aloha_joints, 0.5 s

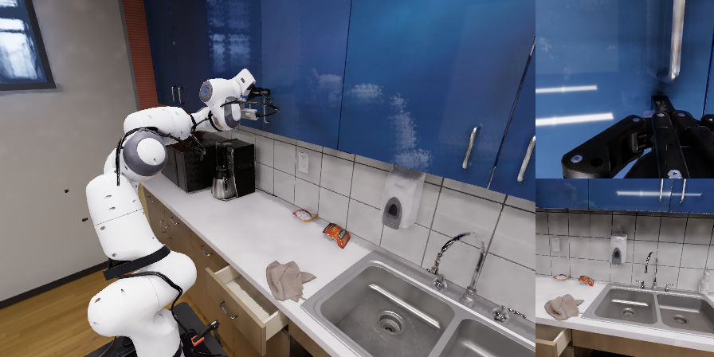R joints -84 -27 96 -89 13 177 10, 701 345 937, 98 19 -7, -19 98 -2, 2. Camera -136 -599 1048, 62 69 -38, 75 -67 0
[-1.467, -0.466, 1.672, -1.550, 0.227, 3.097, 0.179, 0.02]

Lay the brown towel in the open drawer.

[-1.086, -0.534, 1.295, -1.644, 0.256, 2.889, 0.220, 0.81]
